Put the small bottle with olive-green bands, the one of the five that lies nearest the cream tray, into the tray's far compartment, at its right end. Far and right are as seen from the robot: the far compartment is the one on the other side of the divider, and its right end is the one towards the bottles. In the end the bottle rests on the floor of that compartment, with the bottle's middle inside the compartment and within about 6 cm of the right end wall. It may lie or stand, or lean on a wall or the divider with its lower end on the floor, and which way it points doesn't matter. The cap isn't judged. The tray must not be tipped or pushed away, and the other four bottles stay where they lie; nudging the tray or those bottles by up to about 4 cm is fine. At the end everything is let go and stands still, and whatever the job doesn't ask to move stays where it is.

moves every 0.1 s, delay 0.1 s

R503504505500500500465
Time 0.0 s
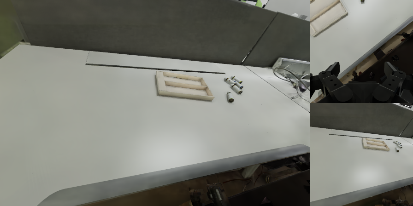C543 R593498313499600501589502454085

R505509510500499500465
R512520522500498500468
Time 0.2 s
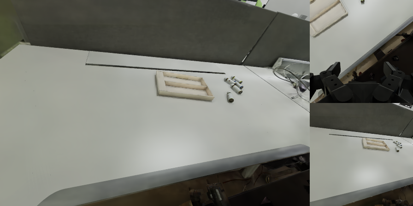C543 R593498314499600502589502454075

R516528530499497500483
R521538540499496500500
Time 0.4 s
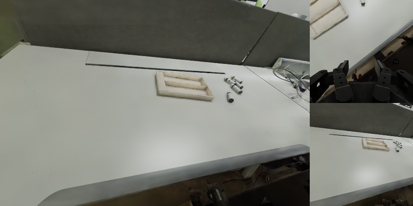C543 R597503320499600502589502455050

R522543543499496500500
R523548544499496500500
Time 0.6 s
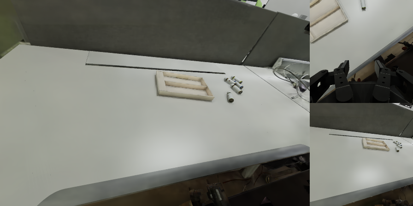C543 R599508326499600502590501457050

R523549542499496500500
R522551540499495500500
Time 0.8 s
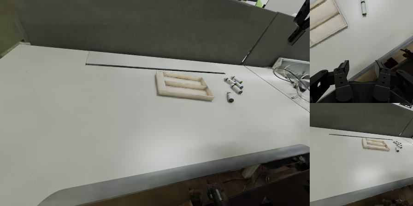C543 R604516334499600502591501459050

R522552539499495500500
R520554537499496500500
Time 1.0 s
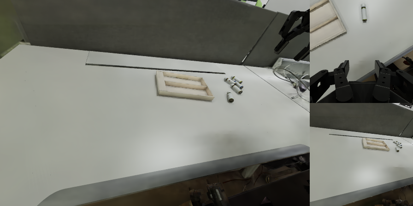C543 R608524342499600502593501462050

R520555536499496499500
R518557534499496499500
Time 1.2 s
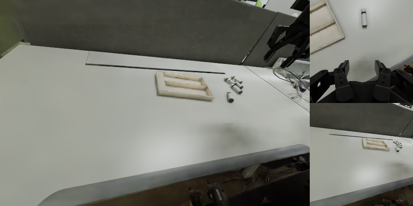C543 R612534349499600502594501465050

R518558533499495500500
R516559529499496500500
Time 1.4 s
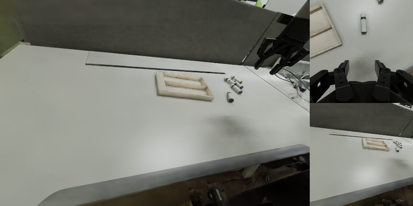C543 R615544355500600501595500467050

R515558527499496500500
R512551521499497500500
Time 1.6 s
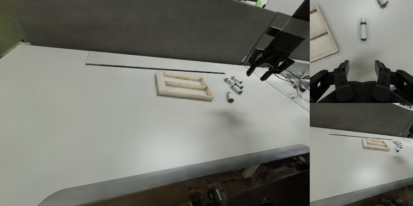C543 R618554361500600501595500470050

R510543517499497500500
R506530510
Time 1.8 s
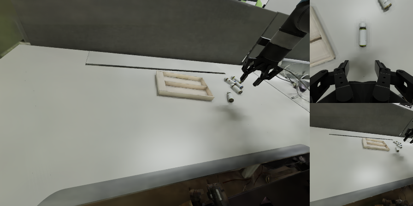C543 R620563365500600501596500472050

R504522507
R502511502
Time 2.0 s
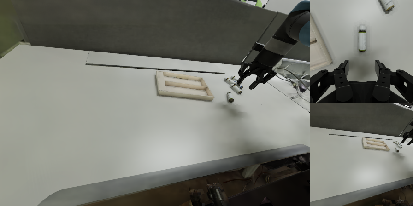C543 R621568367500600500596500473050

R501505500
hold
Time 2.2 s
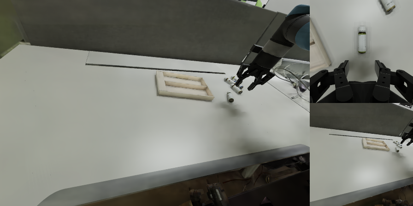C543 R622570367500600500596500473050

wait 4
R502505506
R503510513500501500500
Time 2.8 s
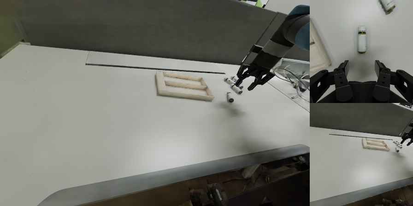C543 R622570367500600500596500473050

R506524523500502500500
R507535528500503500500
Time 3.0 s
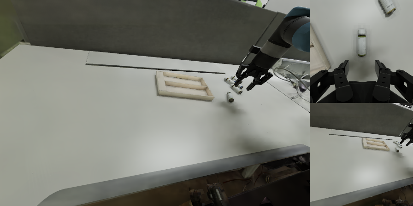C543 R622572370500600500596500472050

R505541522
R502540512
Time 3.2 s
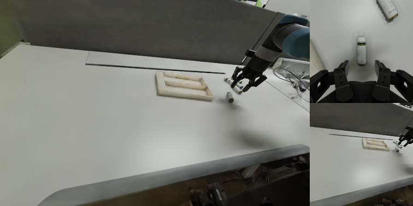C543 R624579375500600500596500471050

R500531503
R499524501
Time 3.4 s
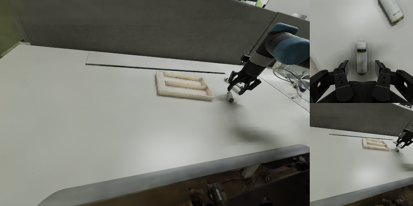C543 R624586376500600500595500470050

R499515501
R499513501
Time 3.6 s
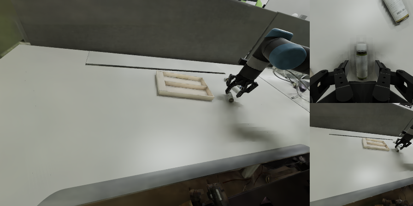C543 R624590377500600500595500470050

R499508500
R499504500
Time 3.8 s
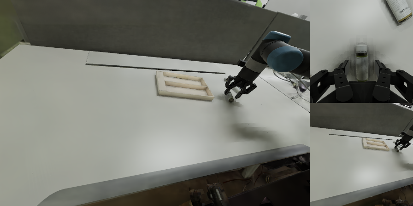C543 R624592377500600500595500470050

hold
hold
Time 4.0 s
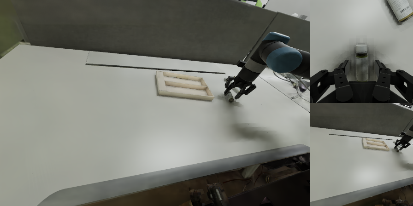C543 R624592377500600500595500470050

R499501500500500500460
R499501500500500500460
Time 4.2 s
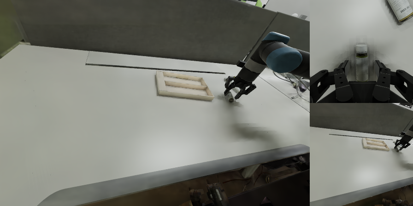C543 R624592377500600500595500470049

R500500500500500500460
R500500500500500500468
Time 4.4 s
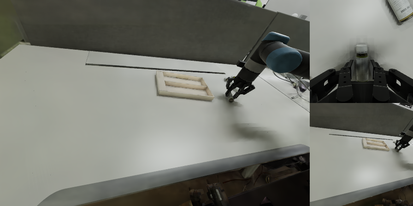C543 R624592377500600500595500470027

R500498500500500500478
R500499500500500500478
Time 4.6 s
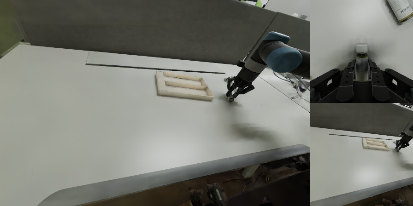C543 R624592377500600500595500470022

R500498500500500500478
hold
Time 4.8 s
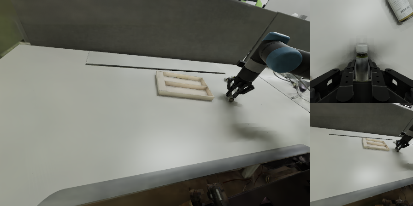C543 R624592377500600500595500470022

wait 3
R499492501
R498486501
R488473506500503500490
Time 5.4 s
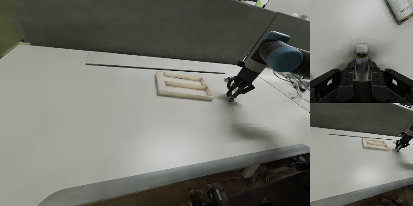C543 R624591377500600500595500470022

R478465510500505500490
R461466518500519500490
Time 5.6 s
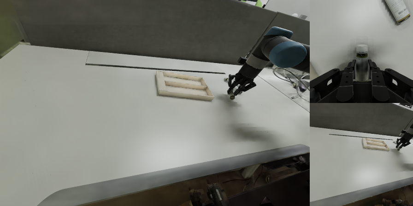C543 R622586378500600500595500468022

R452473522500530500490
R443485525501541500490
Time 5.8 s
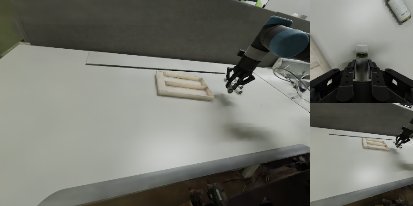C543 R615580381500600500590500457022

R442492525500542500490
R441501525500543500490
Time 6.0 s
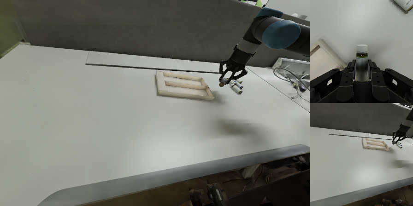C543 R605577386500600500577500436022

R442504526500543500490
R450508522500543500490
